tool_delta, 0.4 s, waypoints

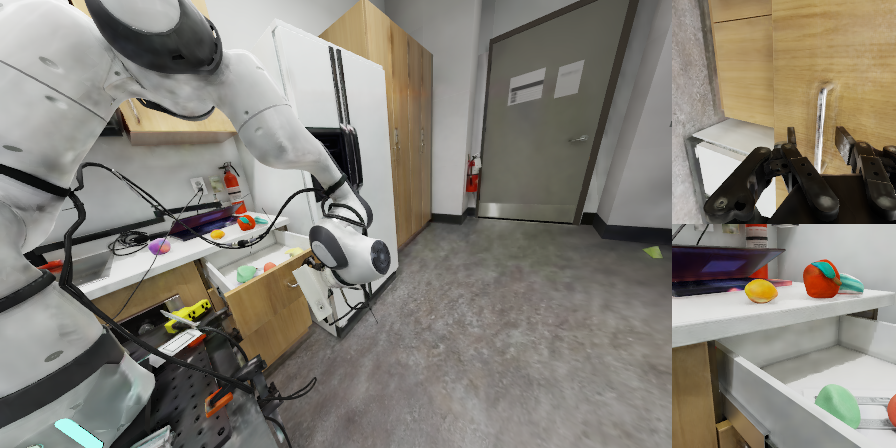R -155 362 543, -64 50 59, -37 -87 34, 45. Camera 452, -5 31 95, 99 15 0

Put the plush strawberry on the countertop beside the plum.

R500572451525500501499
